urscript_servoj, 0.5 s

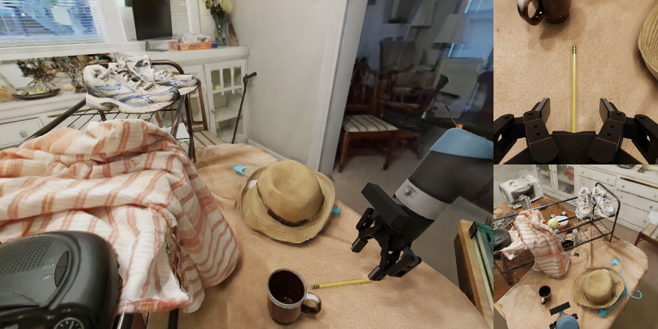R joints -196 -101 155 -157 -72 -51, 345 120 78, 29 23 -93, 62 -79 -1, 61. Camera 385 531 520, 45 -73 -52, -85 -52 -2
servoj([-3.4122, -1.7577, 2.7063, -2.7472, -1.2652, -0.8982])
rq_move(73)

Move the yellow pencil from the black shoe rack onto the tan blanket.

servoj([-3.4860, -2.0564, 2.6604, -2.3840, -1.2496, -0.9738])
rq_move(1)
